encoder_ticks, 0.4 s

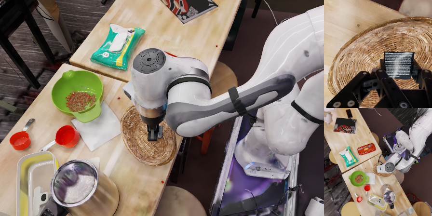R joints 11 -28 11 -148 6 121 -1, 361 148 97, 0 0 -100, -31 95 0, 43. Camera 215 482 848, 17 -49 -86, -95 -33 -1
2173,1729,2168,364,2117,3427,2037,43

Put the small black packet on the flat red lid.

2176,1715,2163,371,2115,3407,2037,2
